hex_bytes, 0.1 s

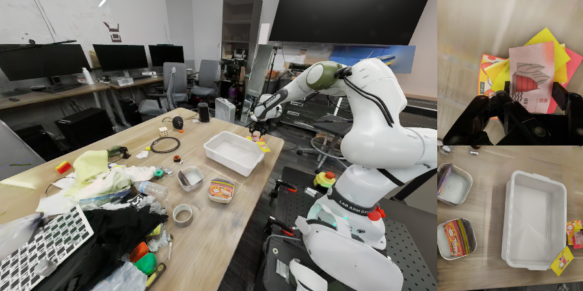R 327 625 993, -3 100 2, 97 4 -23, 58. Camera 657, 2 59 81, 100 -3 0

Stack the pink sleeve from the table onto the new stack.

7A482871F80C809A1373B
